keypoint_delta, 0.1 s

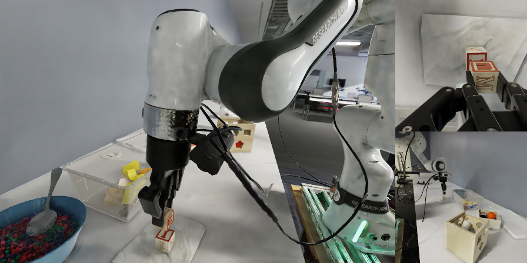R -48 268 309, -6 100 1, -31 -1 -95, 30. Camera 354, 2 30 95, 100 -8 0

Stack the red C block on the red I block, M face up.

R510517498479499473499500530
